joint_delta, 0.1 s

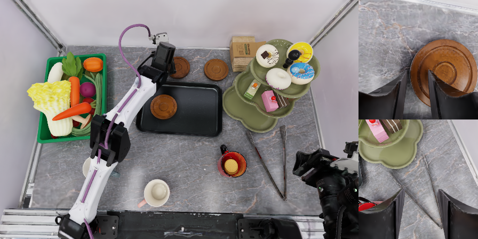R joints -7 35 47 -41 11 6, 221 -359 234, 82 -29 -49, -33 -94 0, 51. L joints -23 160 145 -26 -17 -25, 637 64 25, 78 -1 -63, 11 -98 14, 30. Camera 150 2 766, 31 0 -95, 2 -100 0

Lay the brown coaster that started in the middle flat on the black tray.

R500500500500500500499 L503504505499505506501
